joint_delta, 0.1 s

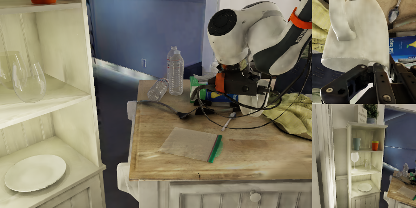R joints -20 0 -13 -140 -83 144 117, 412 -380 162, 4 -74 -67, 99 13 -8, 13. Camera 128 513 479, 53 -75 -40, -81 -58 0

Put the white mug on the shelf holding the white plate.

R517449520449465503509488
